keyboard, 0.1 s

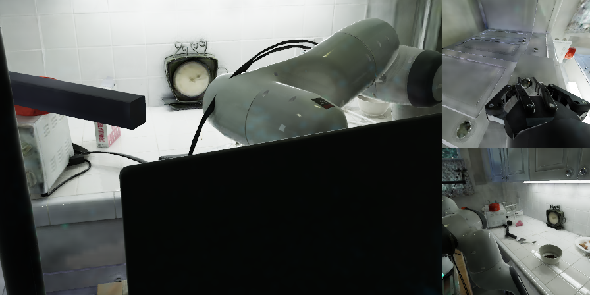R 254 798 1107, -92 28 28, -31 -95 -6, 30. Camera 648, 0 43 90, 100 0 0

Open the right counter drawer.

> d2 s12 x30
